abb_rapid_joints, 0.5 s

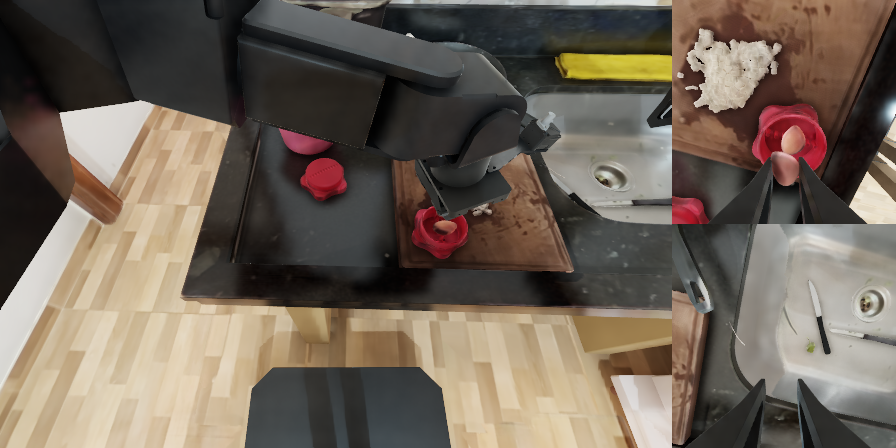R joints -67 73 71 -94 -84 -8 72, 556 -438 127, 28 6 -96, 21 -98 0, 24. L joints 83 -3 -100 104 86 28 -68, 436 -122 84, 4 -20 -98, -96 -27 2, 20. Torso joints 44. Base. Camera 217 26 418, 50 1 -86, 0 -100 -1
T_ROB_R: MoveAbsJ [-67.5,73.3,70.7,-94.0,-83.9,-7.7,71.5], vmax, fine, tool0;
T_ROB_R: g_MoveTo 24.1;
T_ROB_L: MoveAbsJ [83.3,-2.8,-100.2,104.4,86.4,28.2,-68.2], vmax, fine, tool0;
T_ROB_L: g_MoveTo 19.6;
Set_torso [44.4];
Set_base [0.0,0.0,0.0];

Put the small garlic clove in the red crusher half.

T_ROB_R: g_MoveTo 24.6;
T_ROB_L: MoveAbsJ [83.8,-2.8,-100.2,104.3,86.1,28.2,-68.0], vmax, fine, tool0;
T_ROB_L: g_MoveTo 15.4;
